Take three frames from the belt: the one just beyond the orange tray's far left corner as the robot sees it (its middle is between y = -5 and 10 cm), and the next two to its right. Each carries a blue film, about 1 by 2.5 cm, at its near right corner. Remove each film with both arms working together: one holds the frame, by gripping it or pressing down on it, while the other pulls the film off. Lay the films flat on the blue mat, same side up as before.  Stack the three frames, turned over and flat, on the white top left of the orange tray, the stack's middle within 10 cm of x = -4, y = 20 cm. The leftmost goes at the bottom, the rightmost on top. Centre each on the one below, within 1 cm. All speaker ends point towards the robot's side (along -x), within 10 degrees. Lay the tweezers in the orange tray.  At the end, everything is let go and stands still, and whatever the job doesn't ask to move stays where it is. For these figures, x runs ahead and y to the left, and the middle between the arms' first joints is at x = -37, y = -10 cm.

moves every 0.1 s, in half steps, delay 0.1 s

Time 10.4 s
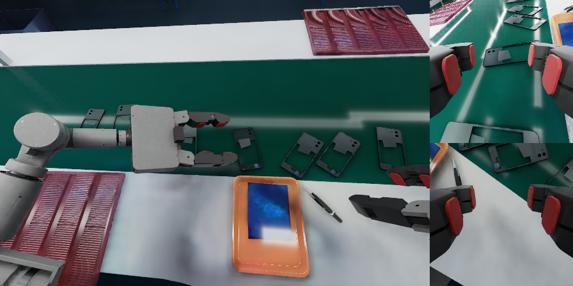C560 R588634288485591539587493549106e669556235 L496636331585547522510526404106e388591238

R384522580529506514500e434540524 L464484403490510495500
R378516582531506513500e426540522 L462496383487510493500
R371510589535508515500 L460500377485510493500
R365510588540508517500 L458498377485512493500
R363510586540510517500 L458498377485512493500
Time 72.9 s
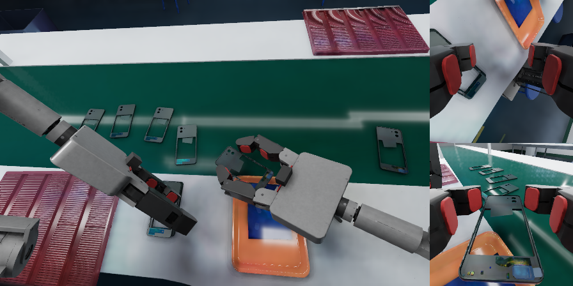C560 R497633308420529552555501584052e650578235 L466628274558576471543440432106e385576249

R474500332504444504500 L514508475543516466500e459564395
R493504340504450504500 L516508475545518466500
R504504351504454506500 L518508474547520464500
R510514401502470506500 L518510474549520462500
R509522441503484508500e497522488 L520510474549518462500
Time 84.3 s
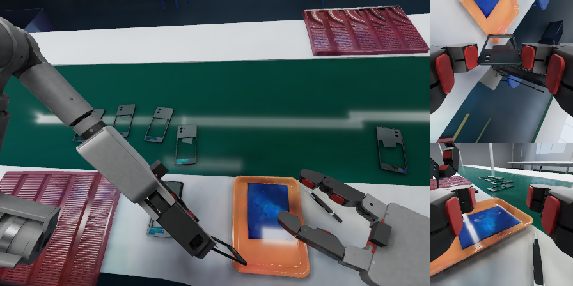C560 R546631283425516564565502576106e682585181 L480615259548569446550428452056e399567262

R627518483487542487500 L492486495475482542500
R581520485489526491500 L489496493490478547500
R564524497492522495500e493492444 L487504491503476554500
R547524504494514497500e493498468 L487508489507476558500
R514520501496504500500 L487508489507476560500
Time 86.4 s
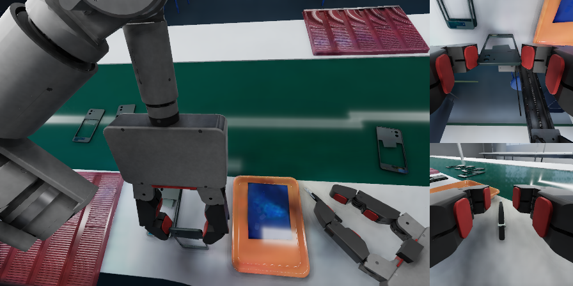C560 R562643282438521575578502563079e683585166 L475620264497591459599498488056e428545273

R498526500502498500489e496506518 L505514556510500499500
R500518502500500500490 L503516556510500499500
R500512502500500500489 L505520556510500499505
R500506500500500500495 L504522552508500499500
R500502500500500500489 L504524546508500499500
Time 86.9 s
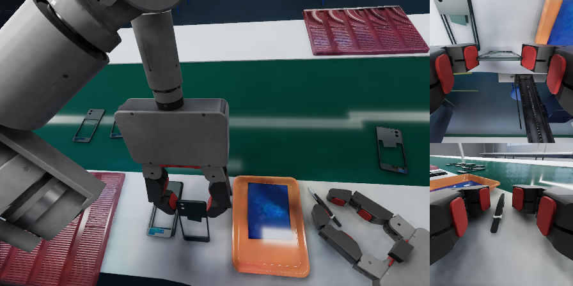C560 R562647282438521575577501564022e682586169 L476625277497594465599498487054e431543273

R500500500500500500495 L504528544510500499500e514516497
L504534546510500499500e512524495
L504542542510500499500
L503546538512500499500
R500502500500500500505 L503550532512500499500
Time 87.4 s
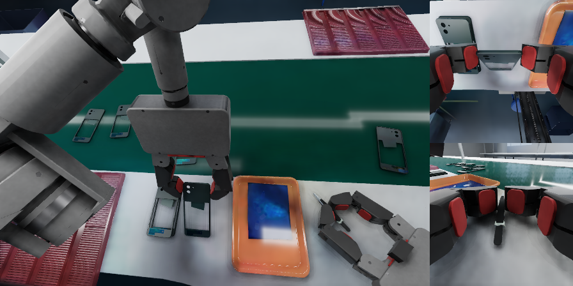C560 R562647282438521575577501564002e681587169 L477633288498597474599498486054e433547272

L502552528512500499500
L502552520510500499500
L502550518510500499500e495552488
R500496500 L501528512508498499505e501540490
R500490500 L499506508506498499500
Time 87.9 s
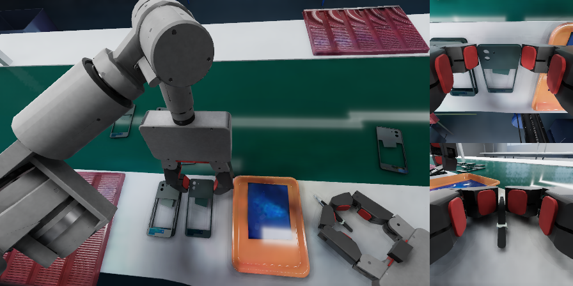C560 R562648282438521575577502564002e682586169 L477645294499599484599499487054e429556271

R500480500 L486488501
R500472500 L474474502498500500500
R500462500 L442484503494500502500
R500456500 L420498505494502501500
R502466502e512484505 L410506506492500501500
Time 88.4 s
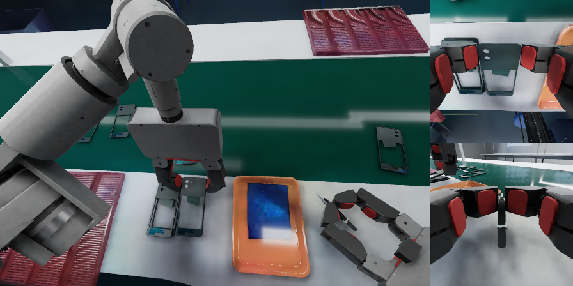C560 R562640282437521575577502564002e683584168 L470642296499599484599499486053e425557271

R502478500e511486509 L416506505492500501500e457508496
R502488500 L430504504e469508495
R500496500 L442504503496500500500
L470502503
L492500501
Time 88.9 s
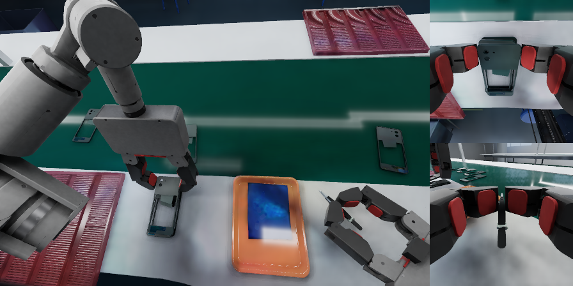C560 R562636282437521575577502564002e685582168 L450644296498597478599499487053e415558270

hold
hold
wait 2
R474498496500494502500 L500504500496496502500
R449496492502488502500 L498510502494494502500
R416492485502478502500 L500514502494496502500
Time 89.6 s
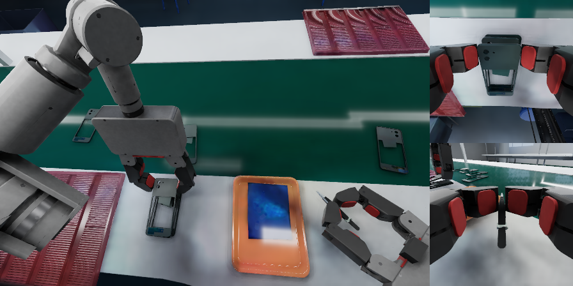C560 R557636281434520573574502567002e684583173 L450645296498597475599499489053e416557270

R392490479502470502500 L500514502494496502500
R379486472504466502500 L500510500
R372484463504462500500 L500508502
R385486449499460490500 L500504500
R403490442494458480500 Le504512496
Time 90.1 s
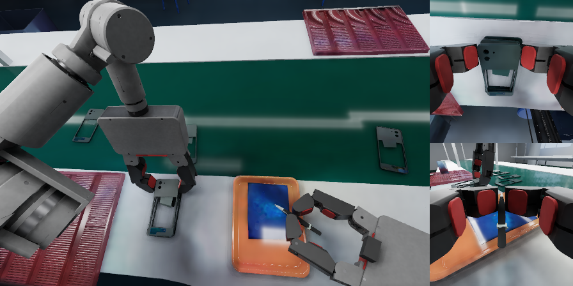C560 R530634273417520552553502585002e681581195 L450647296497596473600500491053e418556271

R428492434492458471500 L500500500500500500540e506512498
R448492430491460467500 L500500502502500500540
R469498446494470474500 L500500500500500500540
R485506463495478482500 L502500500500500500519
R494510480497488490500 L498500500500500500509
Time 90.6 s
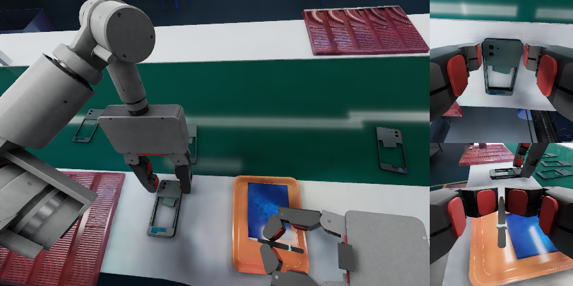C560 R514633256412542520523501597002e674555231 L451647297497596473600500490102e419557271

R498510496
R498508500
R500504498
hold
hold
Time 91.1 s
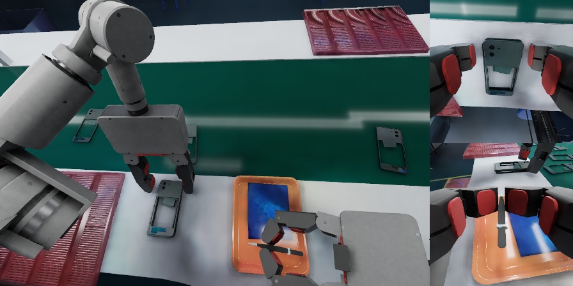C560 R514635255412545517520501598002e670549236 L450647297497596474600500491106e419557271

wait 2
R500510500 L500490500
R500520500 L500480500
R500530500 L500458500502500500500
R500538500 L498440500504500500500
R500528498 L480414496522504496500
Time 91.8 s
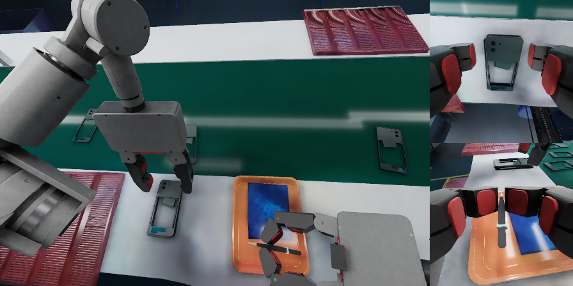C560 R514640255412545517520501598002e670552236 L450641296497596474599500490106e417556271

R500516498 L461396489538506495500
R500506500498500500523 L455416486534504497500
R500502500500500500523 L465446489526504498500e431490488
R498500498500500500516 L484476497514502499500e443476493
L494494497
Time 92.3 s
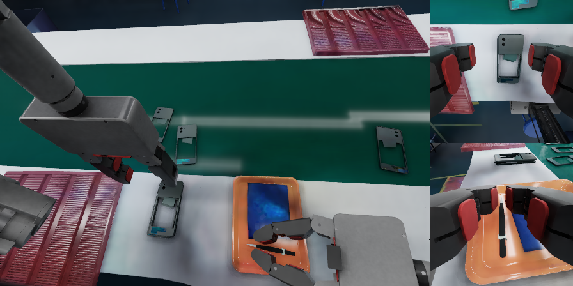C560 R514643255412545517520501598030e669554236 L443622295500600499599500486106e403557268

R500498500
Le478478500
R500488500500500500508 Le474474498
R500476500500500500514
R502464502
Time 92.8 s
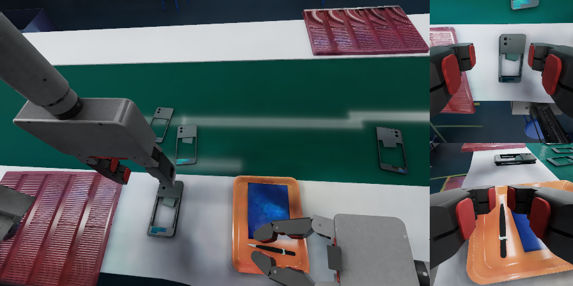C560 R514641254412545517519501598026e669550236 L443621295500600499599500486106e398552268

R504456502
R531448515500500498540 Le482480498
R558446527500500496540 Le482480498
R571444538499500494540
R575444538499500494540
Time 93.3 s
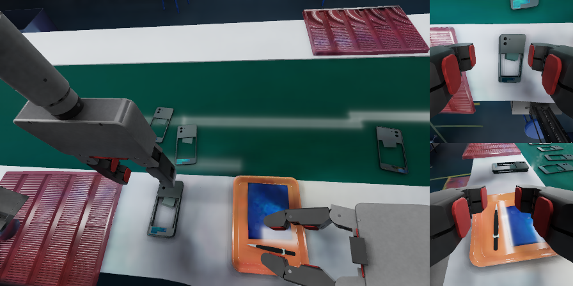C560 R522630258413547516519501598072e671534237 L443622295500600499599500486106e396551268

R565454533500500496528
R555464528500500496510
R529480514
R506492503
hold
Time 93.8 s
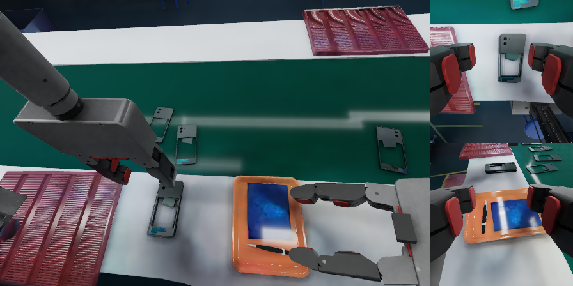C560 R535621265415550517520501598106e669510234 L443622295500600499599500486106e396550268

hold
hold
hold
hold
hold
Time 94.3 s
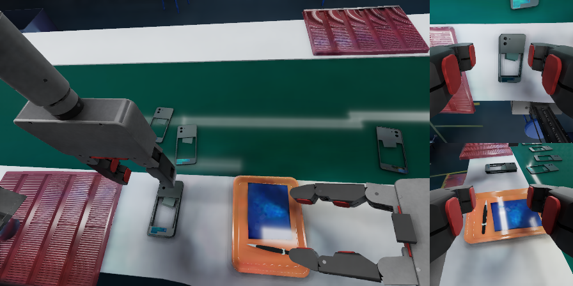C560 R535621265415550516520501598106e669510234 L443622295500600499599500486106e396550268

hold
hold
hold
hold
hold
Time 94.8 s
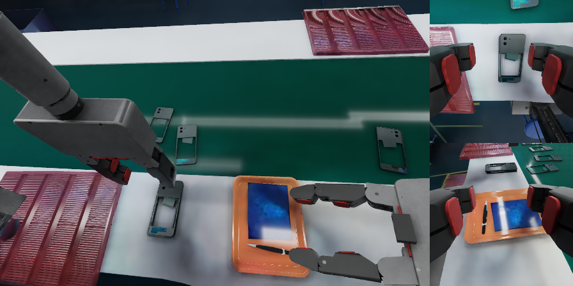C560 R535621265415550516520501598106e669510234 L443622295500600499599500486106e396550268

hold
hold
hold
hold
hold
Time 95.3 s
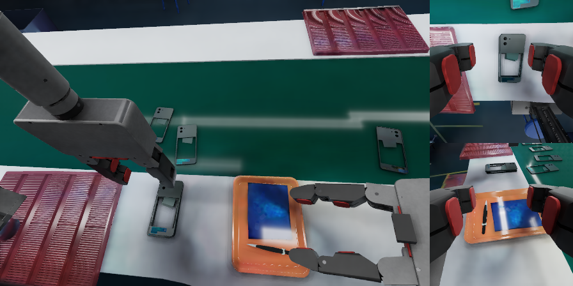C560 R535621265415550516520501598106e669510234 L443622295500600499599500486106e396550268

done
